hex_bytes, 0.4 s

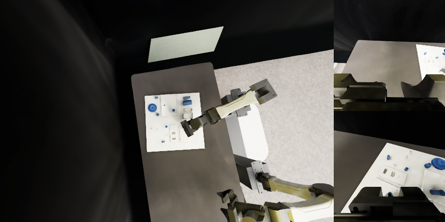R 108 1007 41, -63 69 -34, -45 2 89, 9. L 258 835 -322, -73 67 -13, -19 -2 98, 73. Camera 1058, -1 99 16, 100 1 0

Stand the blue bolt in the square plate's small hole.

7FB8017F4800800800FFF800800800800800800042
